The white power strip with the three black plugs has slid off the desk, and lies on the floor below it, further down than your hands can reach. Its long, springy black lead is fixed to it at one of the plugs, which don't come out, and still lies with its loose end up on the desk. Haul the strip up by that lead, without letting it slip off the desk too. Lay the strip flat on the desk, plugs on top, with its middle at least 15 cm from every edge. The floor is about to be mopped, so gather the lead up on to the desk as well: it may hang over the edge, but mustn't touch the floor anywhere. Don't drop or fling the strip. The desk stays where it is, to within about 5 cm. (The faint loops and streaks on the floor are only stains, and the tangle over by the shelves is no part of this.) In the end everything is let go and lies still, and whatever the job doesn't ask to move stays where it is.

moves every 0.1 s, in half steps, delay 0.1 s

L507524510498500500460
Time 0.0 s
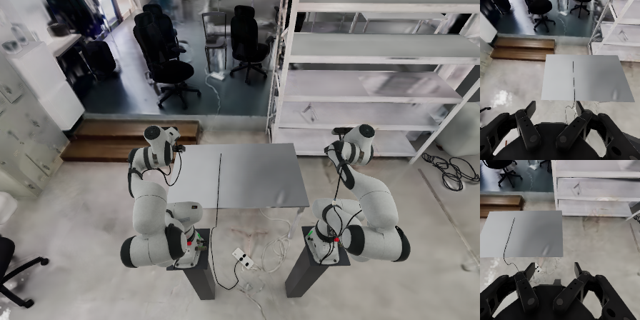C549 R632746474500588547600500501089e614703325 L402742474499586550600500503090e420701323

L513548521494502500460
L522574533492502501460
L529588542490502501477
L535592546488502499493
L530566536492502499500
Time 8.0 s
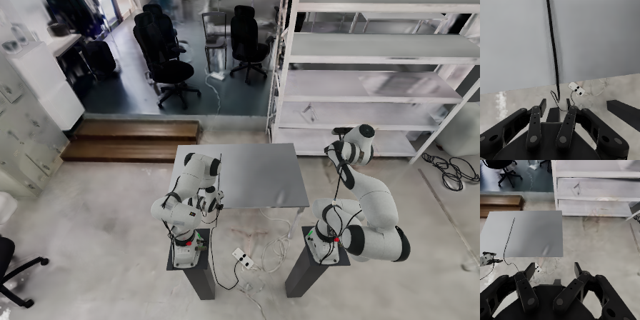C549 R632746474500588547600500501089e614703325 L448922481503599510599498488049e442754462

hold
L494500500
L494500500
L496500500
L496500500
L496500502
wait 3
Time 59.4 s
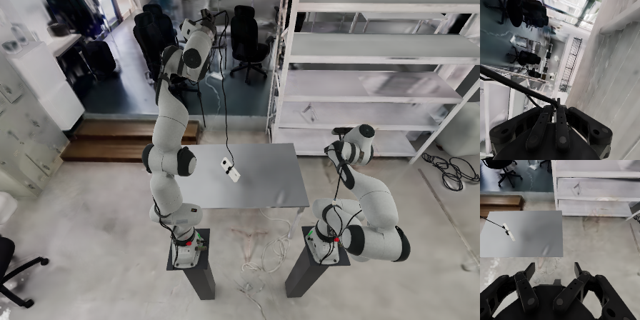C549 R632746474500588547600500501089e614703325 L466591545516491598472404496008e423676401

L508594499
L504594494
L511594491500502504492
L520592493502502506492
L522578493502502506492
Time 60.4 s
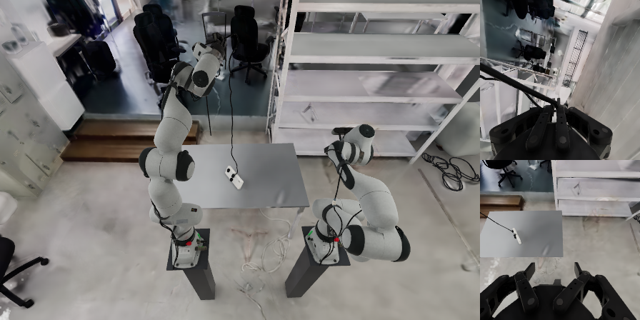C549 R632746474500588547600500501089e614703325 L479615548524493597473404500008e423675396

L586500532509514519492
L593494542511514519492
L597492550511516519492
L589492550511514517492
L591492550511514517492
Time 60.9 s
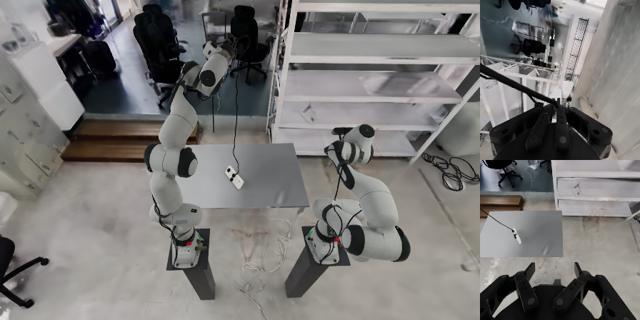C549 R632746474500588547600500501089e614703325 L495616551533493594482402499008e426677404

L593494550511514517492
L587492544511512517492
L589496546511512517492
L589500548509510517492
L579502547509510517492
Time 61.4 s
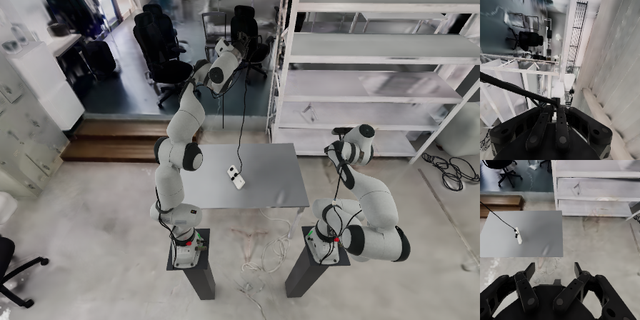C549 R632746474500588547600500501089e614703325 L510618557542493591490401497008e430681416

L563526544505508518492
L547550543503506516492
L529558538499502514492
L520572531499502516492
L518582523497500516492
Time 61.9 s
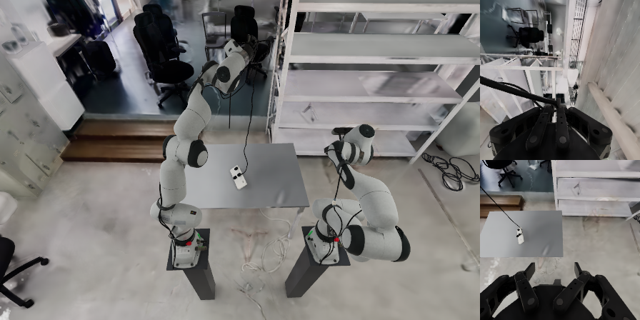C549 R632746474500588547600500501089e614703325 L520625562546497589497400499008e434686424

L515584517497500516492
L505594512497498516492
L493600511497496518492
L484594507497494516492
L470596504495492514492
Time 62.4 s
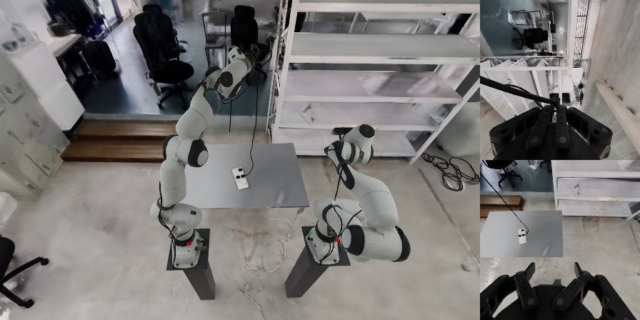C549 R632746474500588547600500501089e614703325 L522640566546503589504400502008e434686424

L460596501493490514492
L456590497493490512492
L448592499493490512492
L444590500491490513492
L444586502491490513492
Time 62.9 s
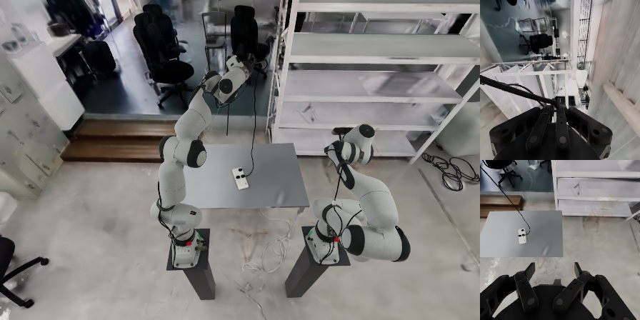C549 R632746474500588547600500501089e614703325 L516654569542509591508400506008e432684421

L458568497493492511492
L462558495495494508492
L466552494495494508492
L466550494497494508492
L468546494497496508492
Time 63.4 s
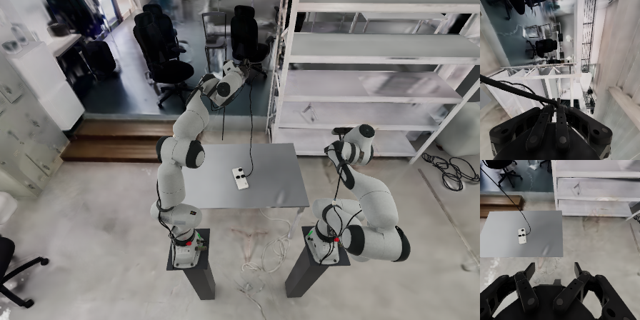C549 R632746474500588547600500501089e614703325 L510661571538513592511401509008e430682419

L472542494496496506492
L476540494496496506492
L476538494496496506492
L476536494496496506492
L477536491497498508492
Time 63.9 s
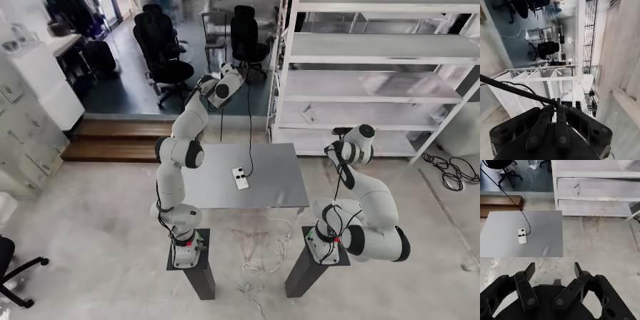C549 R632746474500588547600500501089e614703325 L507665572536514592511401511008e429682418

L481532491499498508492
L485528489498498506492
L485524489498498506492
L487524489498498506492
L489522489498500506492
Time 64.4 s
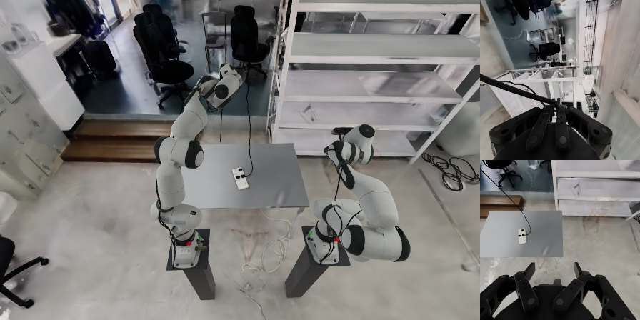C549 R632746474500588547600500501089e614703325 L506666572535515592511401512008e429682417

L491522489498500506492
L491518491
L491512493
L494506496
hold
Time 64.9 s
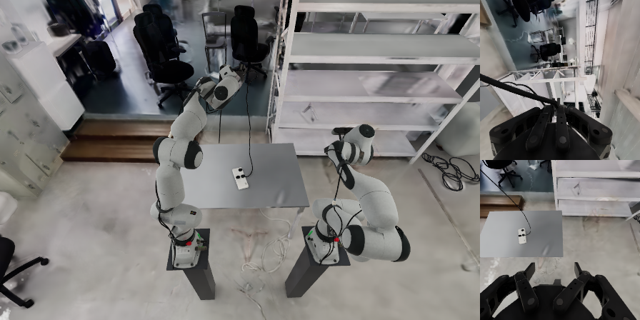C549 R632746474500588547600500501089e614703325 L504669571535517592514402512008e428681416

hold
L506498502
L506498502
L504498502
L502498504
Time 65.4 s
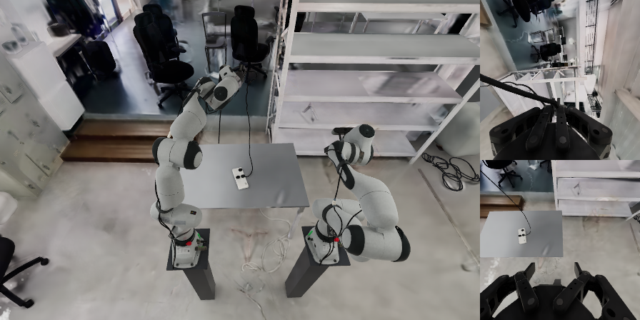C549 R632746474500588547600500501089e614703325 L505669570535517592514402512008e428681416

L500498504
L500498504
L500498504
L502498504
L502498504
L502498504
L502498504
L502498504
L502498504
L502498504
L502498504
L493528512494500498492
L485556519488502495492
L478584528482504493492
L479582523484506497492
L479588519484508497492
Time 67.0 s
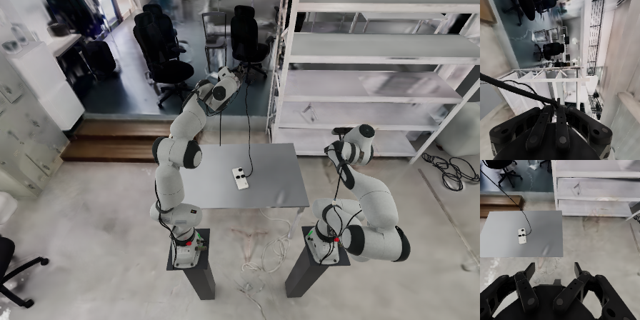C549 R632746474500588547600500501089e614703325 L502676574536522591511402519008e427681417

L479590515484508497492
L477596516484508495492
L481580511488506497492
L479584509486506497492
L479588509484506497492
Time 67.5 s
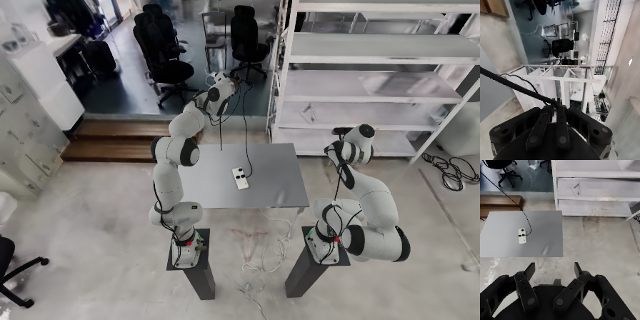C549 R632746474500588547600500501089e614703325 L497690578539529587508405529008e423683421

L477598510482508497492
L480584507486506497492
L480590507484506497492
L480594507482506497492
L480604507480508499492
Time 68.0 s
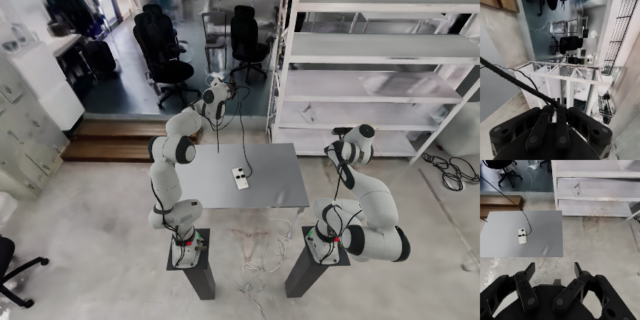C549 R632746474500588547600500501089e614703325 L492704580542536583506407537008e419684425

L484588505484508499492
L484592505482506499492
L486596503482506499493
L484606503478508499492
L490590499482508499492
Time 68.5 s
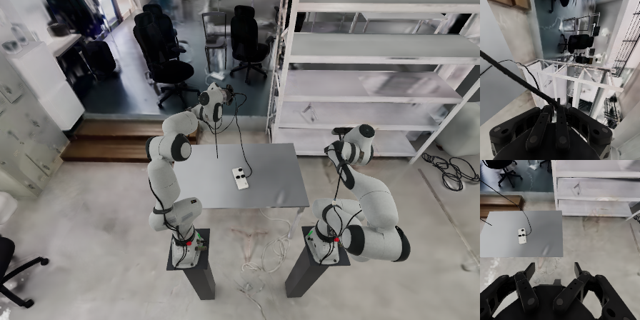C549 R632746474500588547600500501089e614703325 L487719583544544578505412547008e414687429

L488592499482508499493
L488596497480508499492
L486606497478508499492
L492590495482508499492
L491592493482508499492
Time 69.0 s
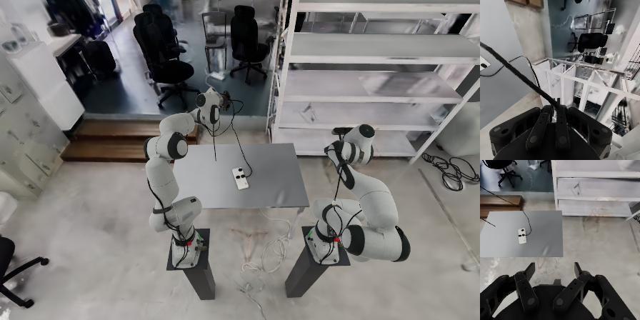C549 R632746474500588547600500501089e614703325 L482734585546552572505418557008e409691433

L491596493480508499492
L489604491478510499492
L493588490480510499492
L491590493482510501493e495518520
L491592493480510501492e497520522
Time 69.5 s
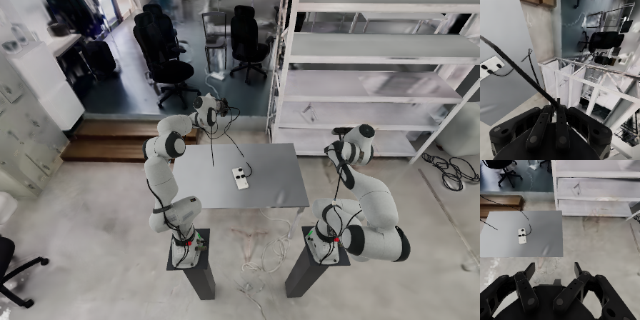C549 R632746474500588547600500501089e614703325 L478749585547560565506425565008e406694437

L491598493480510501492
L496582496484510501492
L498584498484512501492
L498590498482514503493
L494600496480514503492
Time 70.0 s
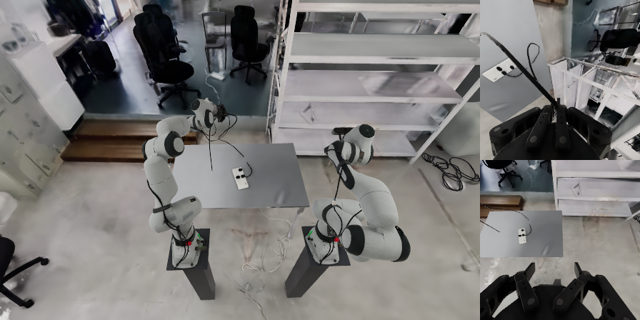C549 R632746474500588547600500501089e614703325 L473763584547568556510432573008e403698441

L500584498484512503492
L500586498484514505492
L500590494484516507492
L495600492483516509493
L500584494487514509492
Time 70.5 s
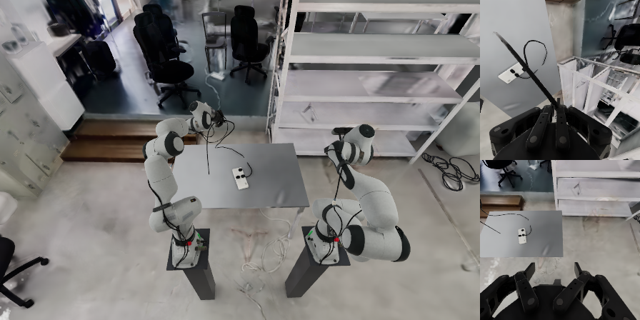C549 R632746474500588547600500501089e614703325 L468778584548575546515441580008e401703445

L498588494489514509493
L497592492490514507492
L493600490490516507493
L495586492492514507492e510530525
L495590490496514506493e508532524
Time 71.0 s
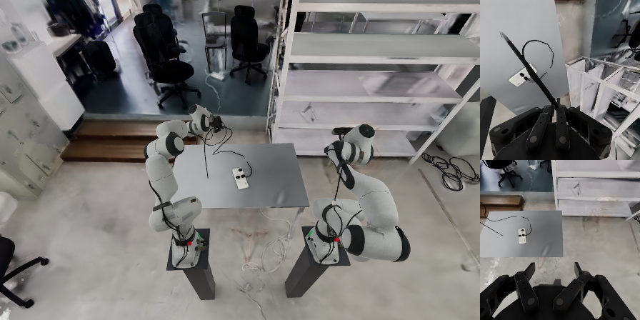C549 R632746474500588547600500501089e614703325 L464793583547579539520447583008e400708449

L495592488496514504492
L497598484498514502492
L501582486498512500493
L497586486500512500492
L495590484502512500493
